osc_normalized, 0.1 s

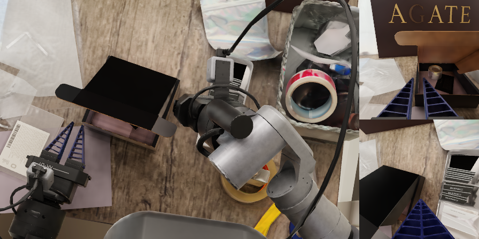R 386 -6 130, 46 35 -81, 12 -93 -34, 0. L 306 213 110, 98 -19 -3, -19 -98 2, 19. Camera 141 -13 1136, 20 3 -98, 13 -99 0

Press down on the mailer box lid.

[0.044, 0.093, -0.001, -0.023, 0.056, 0.056, 1.00, -0.106, -0.017, 0.009, 0.042, 0.154, -0.013, 0.80]
